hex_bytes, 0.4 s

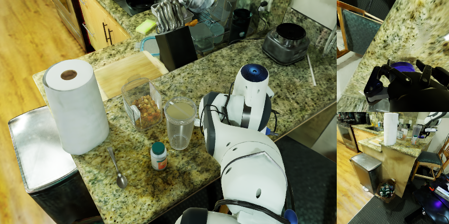R 252 817 618, 10 96 26, -96 2 29, 88. Camera 824, -1 77 64, 100 1 0

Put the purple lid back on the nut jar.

7FD8027FF7EE80680F000
